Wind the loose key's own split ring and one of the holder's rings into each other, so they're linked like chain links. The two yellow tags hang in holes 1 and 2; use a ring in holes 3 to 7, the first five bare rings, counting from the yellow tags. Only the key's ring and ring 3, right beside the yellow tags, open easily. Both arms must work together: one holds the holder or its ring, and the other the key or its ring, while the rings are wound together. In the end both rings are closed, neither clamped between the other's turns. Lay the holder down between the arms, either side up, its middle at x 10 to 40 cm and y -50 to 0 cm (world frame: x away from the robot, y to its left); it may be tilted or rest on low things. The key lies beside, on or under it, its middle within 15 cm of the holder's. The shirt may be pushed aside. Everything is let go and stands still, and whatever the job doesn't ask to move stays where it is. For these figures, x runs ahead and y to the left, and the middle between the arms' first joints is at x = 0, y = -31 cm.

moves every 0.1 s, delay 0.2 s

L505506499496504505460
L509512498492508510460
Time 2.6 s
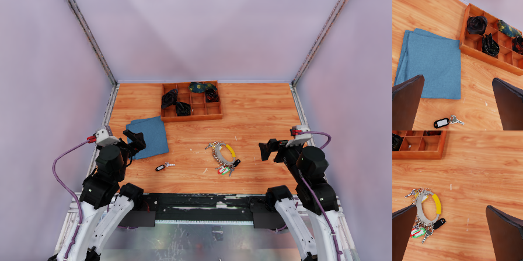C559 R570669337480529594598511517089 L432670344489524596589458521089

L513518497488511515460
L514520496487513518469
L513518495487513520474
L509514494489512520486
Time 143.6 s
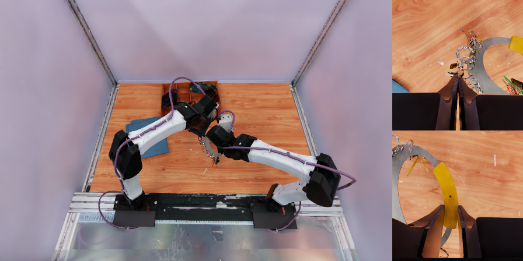C559 R528702353495571570599492515018 L504698364525589538584500446002

L502499501
L502499501
L501499502
L502499502
L503498502
L504499502
L503498502
L502498502
L502497502
L502497501
L502497501
L502497501
L502498502
L502498502
L502498502
L502498501
L501498501
L501498501
L501498501
L501498501
L501498501
L501498501
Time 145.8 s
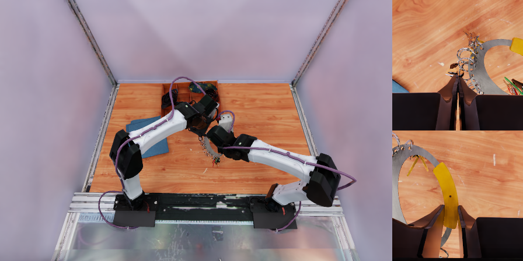C559 R528702352496572570599492515018 L504699364524589538584500446002

R501499501 L498502497
R502499502 L496505495
R502499501 L496505495
R502499502 L496505495
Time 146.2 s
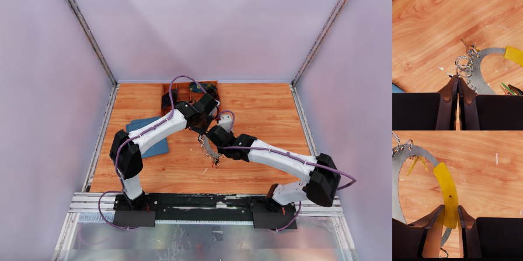C559 R527702352494572569599493516018 L505697366526588540584499446002

R502499501 L494504497
R502499501 L493503499
R501499501 L490503497
R501499501 L490503494
R501499501 L489503494
R501499501 L490503493
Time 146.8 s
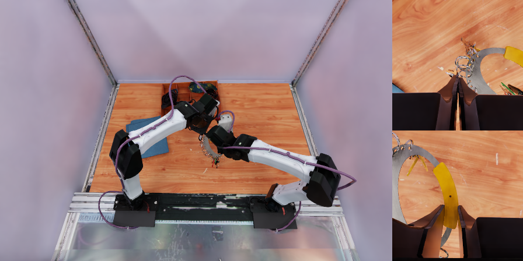C559 R527702352494572569599493516018 L505697366527588540584499446002

R502499501 L491502494
R501499501 L491502495
R501499501 L491502495
R501499501 L491502495
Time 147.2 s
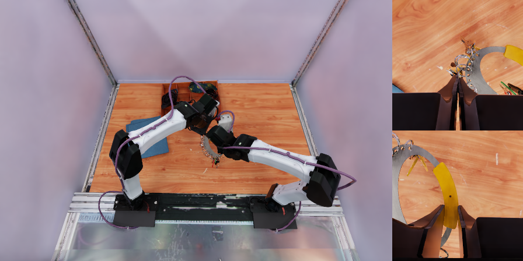C559 R527702352494572569599493516018 L505697365527588539584498446002

L491502495
L492502495
L494500496
L495500497
L496500498
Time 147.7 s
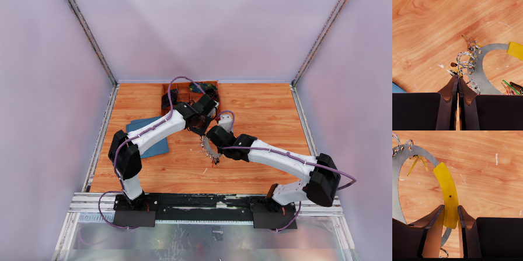C559 R527702352494572569598493516018 L504698365526588539584499446002

L497501497
L497501498
L498501498
L499501499
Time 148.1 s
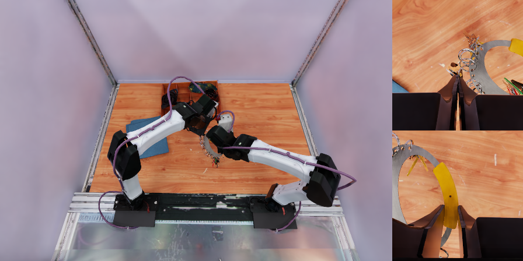C559 R528702352495572570599492515018 L503698365526588539584499446002

hold
hold
hold
hold
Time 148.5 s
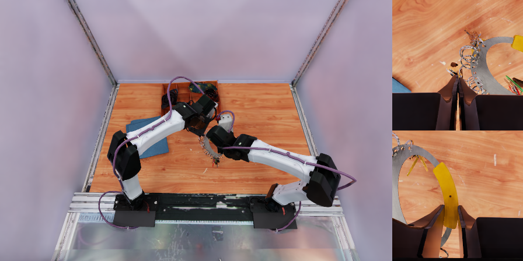C559 R528702352495572570599492515018 L503698364525589538584500446002

hold
L501500501497496500498
L501500501493493500498
L501499501490490501498
L503500504488488500498
L502505503486487502498
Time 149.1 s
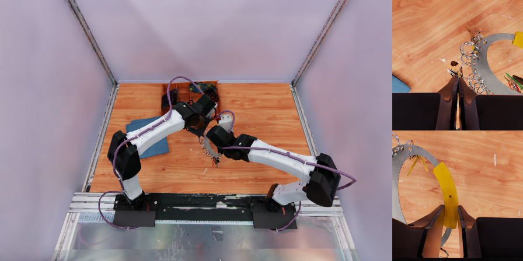C559 R528702352495572570599492515018 L502697363524590537585499447002

L500508500484487502498
L501508498488490502498
L501508497491493501498
L502507497495495501498
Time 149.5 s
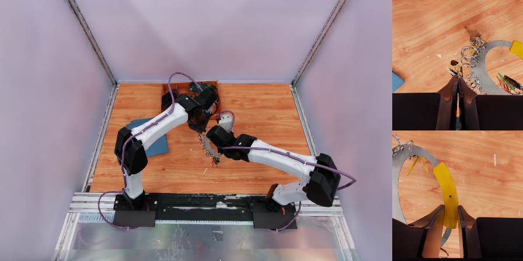C559 R528702352495572570599492515018 L503696365521593530590494456002

L504506499496496501498
L506506501497497501498
L506506502498497501498
L506506503
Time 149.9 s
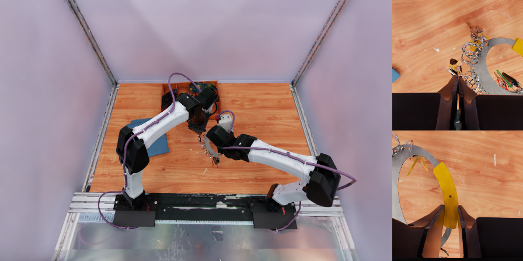C559 R528702352495572570599492515018 L502696364519595526591493460002

L506506503
L506506503
L506506503
L506506503
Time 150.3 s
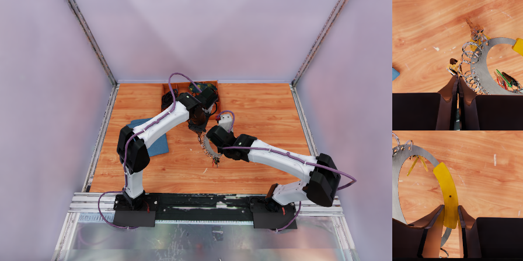C559 R528702352495572570599492515018 L502697363518595526592493461002

L506505503
L505503502
L503500500
L502499499
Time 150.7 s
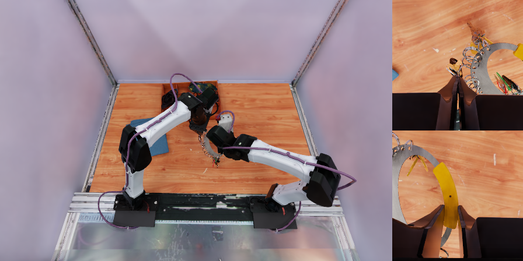C559 R528702352495572569599492515018 L503698364517595525592494462002

L501499499
L501499499
L501499499
L501499499
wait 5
L502500500
L502500501
L503500503
L504501504
L503502503
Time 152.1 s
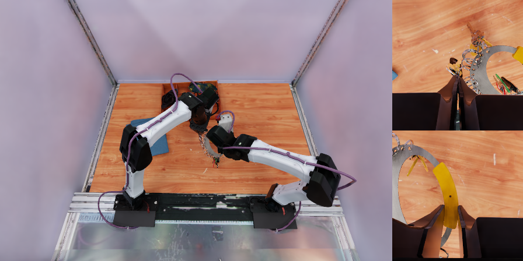C559 R528702352495572569599492515018 L503698365517595526593494463002

L502504502
L500504501
L500504500
L499504500
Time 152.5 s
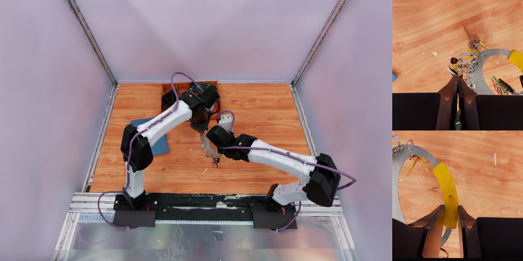C559 R528702352495572569599492515018 L504697366518595527593493463002

L499504500
L499503500
L499503500
L499502500
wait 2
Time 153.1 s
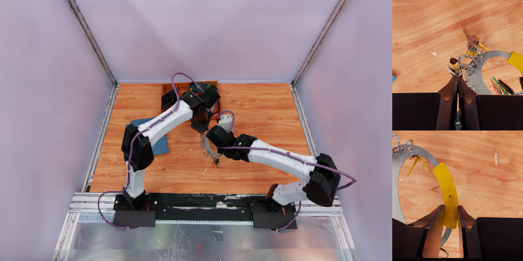C559 R527702352495572569599493515018 L505698366517595526593493463002

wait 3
L497500500
L496500500
L495500498
L495500497
L495500496
L495499495
L495499495
L495499495
L495499495
L495499495
L496498496
L498496498
L499495500
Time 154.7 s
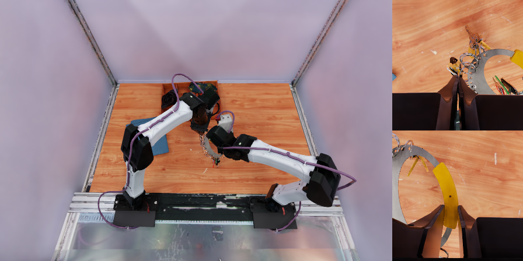C559 R528702352495572569598492515018 L504699365517595525592493462002

L500496500
L500496501
L500497501
R502502499 L501498502
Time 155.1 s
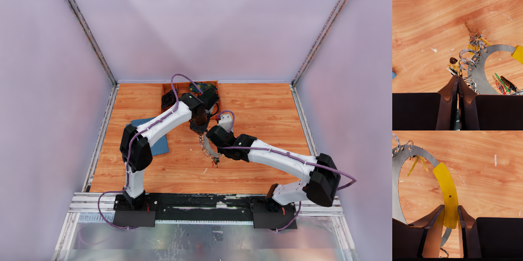C559 R527702353495571570599493515018 L503699364517595524592493462002

R502502498 L501499502
R502502498 L501499502
R502502498 L501499501
R502502498 L501499501
R502502498
R502502498 L502499501
R501502498 L502499501
R501502498
R501502498
R502502498 L503499501
R501502498 L505499500
R501502498 L505499500
R501502499 L506499500
L505499502
L505498502
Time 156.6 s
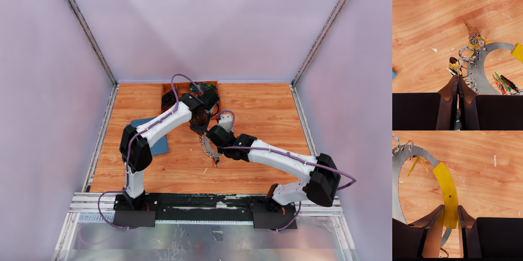C559 R528702353495571570599492515018 L503699363517595525592494462002

L505498502
L505498502
L503499502
L503499502
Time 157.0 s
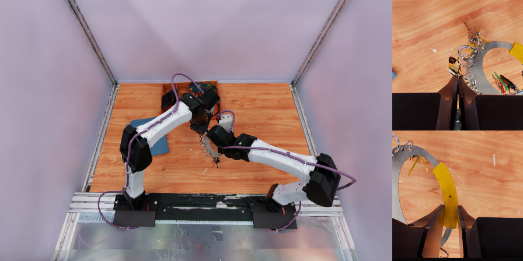C559 R528702353495572570599492515018 L504698364517595526592494462002

L503499502
L503499502
R499502499 L504500502
R499502499 L504500502
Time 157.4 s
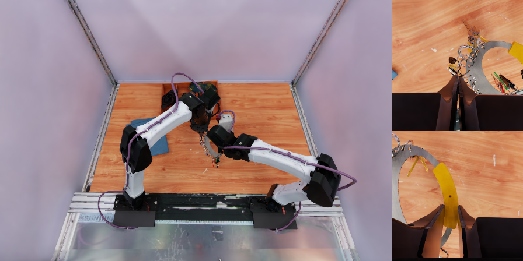C559 R528701353495571570599493515018 L504697364517595526592494462002

R500503499 L505501502
R500503498 L505501502
R501503498 L505502501
R501503498 L506502501
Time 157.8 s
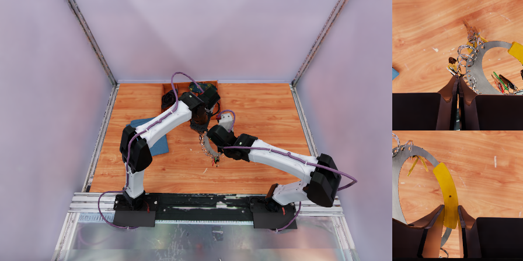C559 R527701353494571570599493514018 L503696364516595527592495462002

R501503498 L506502501
R501503498 L506502501
R502503498 L506502501
R502503498 L506503501
R501503498 L505502501
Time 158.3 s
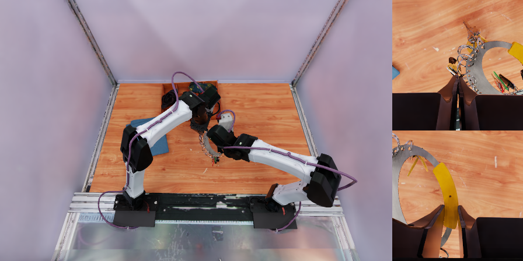C559 R527701353494571570599494515018 L503696364515595526592496462002

R501503499 L505501502
R500502499 L504500502
L503500502
L503499502
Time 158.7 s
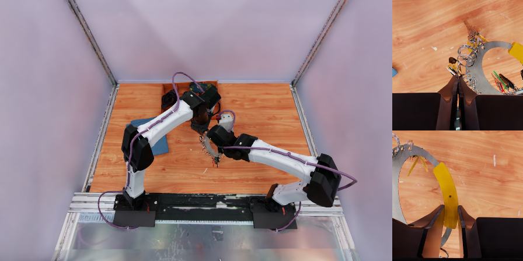C559 R528701353495571570599493515018 L504697364516596525592495462002

L503499503
L502499503
L503499503
L503499503
L503499502
L502499502
L502499502
L502499502
L501500501
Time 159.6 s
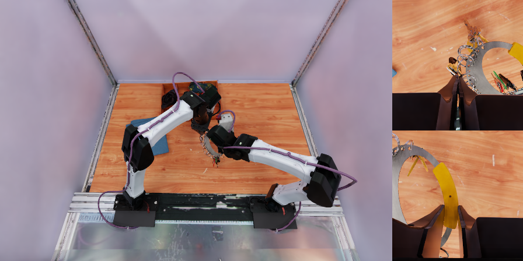C559 R528701353496571570599492514018 L504697364516596525593494462002

L501500501
L501499501503501498498
R498501500 L502499501506501497498
R498501500 L502499501509501496498
R497499499 L502497500512500495498
R496495500 L501491500515500494498
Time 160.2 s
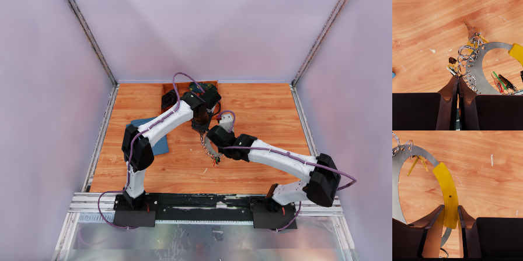C559 R529702353497571570599491513018 L505698364517595525592494462002

R495493501501499503490 L500489501516500494498
R495493501501499503490 L500489501513500496498
R496493501501499503490 L500489501510500497498
R496493501501499503490 L501489501508500498499
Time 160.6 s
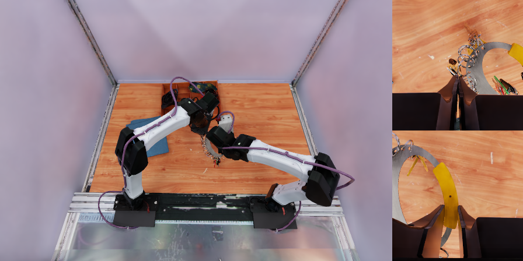C559 R529703352498572569599490514018 L505699364521592533592493461002

R496494501 L501489501507500498498
R496494501 L501490501507500498499
R496495501 L501491501506500498499
R496495501 L501492502506500498499
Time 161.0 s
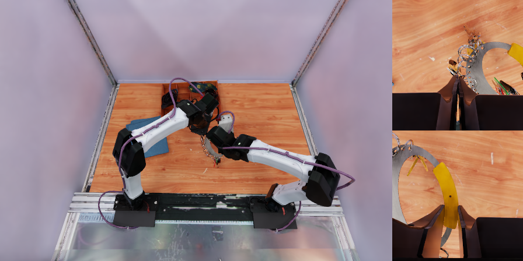C559 R529703352497572570599490514018 L505699364522591535592493461002

R497497501 L501493502504500499499
R497498501 L501496502
R498500500 L502498502
R498500500 L502499501
